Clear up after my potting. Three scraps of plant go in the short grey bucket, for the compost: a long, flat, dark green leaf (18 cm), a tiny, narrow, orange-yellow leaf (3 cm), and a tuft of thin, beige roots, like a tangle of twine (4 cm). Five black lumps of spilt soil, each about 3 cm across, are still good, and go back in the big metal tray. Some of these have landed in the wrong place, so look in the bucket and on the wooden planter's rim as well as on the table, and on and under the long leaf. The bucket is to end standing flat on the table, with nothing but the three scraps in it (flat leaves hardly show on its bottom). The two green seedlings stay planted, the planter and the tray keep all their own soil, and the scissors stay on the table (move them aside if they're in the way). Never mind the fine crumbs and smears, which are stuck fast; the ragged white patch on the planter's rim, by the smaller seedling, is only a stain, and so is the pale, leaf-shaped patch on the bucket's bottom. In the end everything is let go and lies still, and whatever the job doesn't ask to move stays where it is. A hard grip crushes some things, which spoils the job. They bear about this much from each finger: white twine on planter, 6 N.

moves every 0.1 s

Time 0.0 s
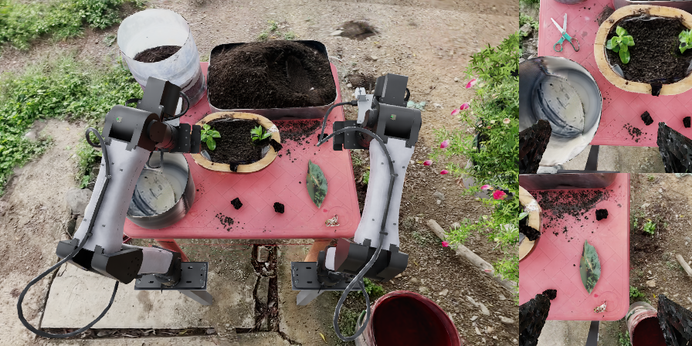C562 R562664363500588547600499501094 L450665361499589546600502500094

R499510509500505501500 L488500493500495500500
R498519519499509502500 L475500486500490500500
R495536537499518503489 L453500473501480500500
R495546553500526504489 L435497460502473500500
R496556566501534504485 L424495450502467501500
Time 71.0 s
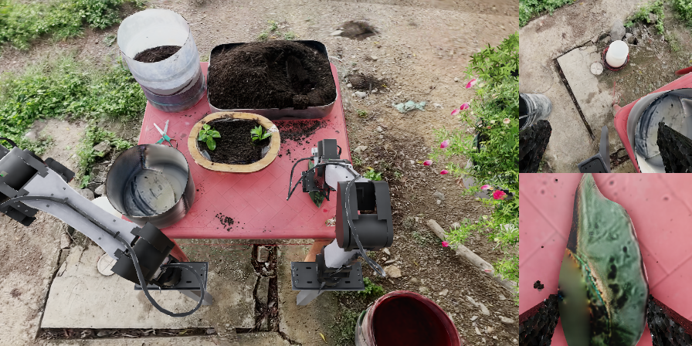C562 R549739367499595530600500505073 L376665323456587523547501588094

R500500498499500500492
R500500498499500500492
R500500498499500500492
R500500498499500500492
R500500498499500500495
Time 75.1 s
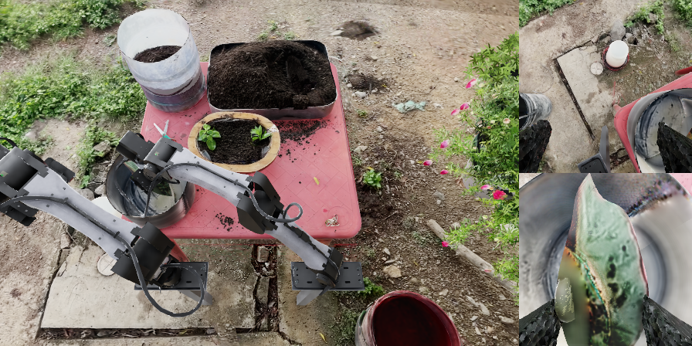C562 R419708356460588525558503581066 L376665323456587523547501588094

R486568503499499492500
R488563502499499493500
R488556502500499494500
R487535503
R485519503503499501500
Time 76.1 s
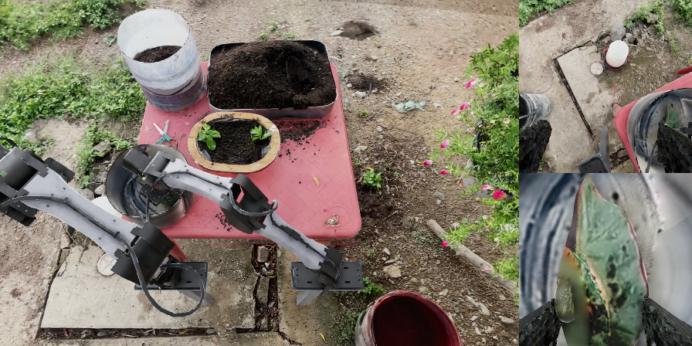C562 R419731356472594519558501581066 L376665323456587523547501588094

R487503502503499503500
R489502502503499503500
R493502501503500502500
R496500502
R499501502
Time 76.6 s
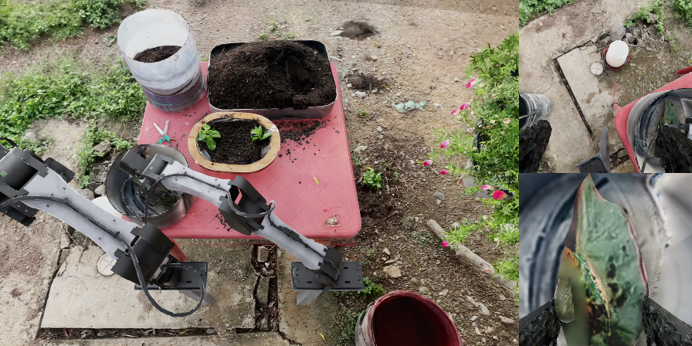C562 R416732357468592522557500582066 L376665323456587523547501588094

R502502502
R503503501
R503503501
R503503500
R503503500
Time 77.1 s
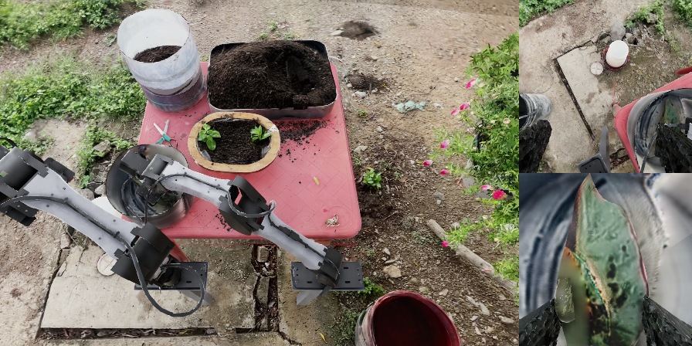C562 R416732357469592522558499582066 L376665323456587523547501588094

R502501500
hold
R500497501
R500497501
R500497501
R500497501
R500498500
R500498500
R500498500
R500498500
R500498500500500500526
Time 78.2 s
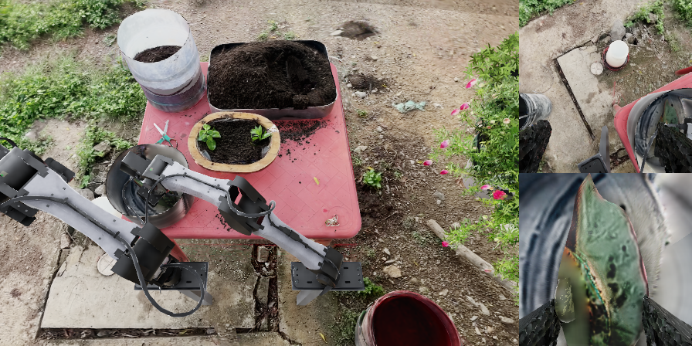C562 R416733357470593522558499582071 L376665323456587523547501588094

R499498500500499500526
R500498500500500500516
R500498500
R499498500
R500498500
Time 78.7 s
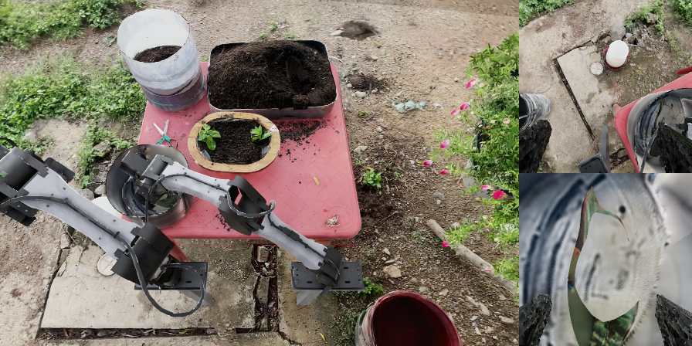C562 R416732357469592522558499582091 L376665323456587523547501588094

R500486500501500502500
R502477499501500504500
R502452499503500508500
R501426500506500514500
R496397501509500520500
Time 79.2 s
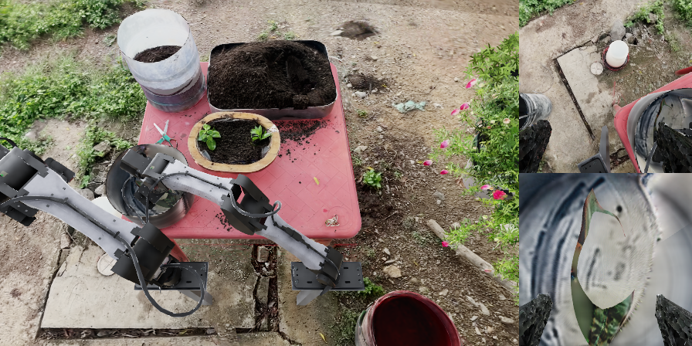C562 R418725356467592523558500582091 L376665323456587523547501588094

R493380503510500525500
R500389503510501524500
R510407501508502520500
R531440497504505513500
R548465496501508508500
